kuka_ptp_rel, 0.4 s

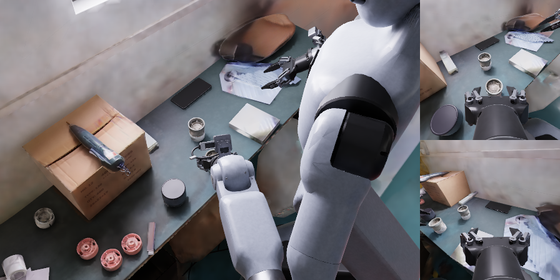R joints -117 73 71 135 24 -32 -37, 297 -334 189, 79 20 -58, 24 -97 -1, 90. L joints 62 -42 11 -127 -31 41 2, 335 -7 117, 42 -63 -65, -83 -56 1, 74. Camera 36 691 1018, 28 -62 -74, -91 -41 0

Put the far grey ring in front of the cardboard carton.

L: PTP_REL {A1 -4.84, A2 -2.01, A3 6.34, A4 4.69, A5 -0.93, A6 -2.30, A7 -2.60}
L: GRIP(70.9)
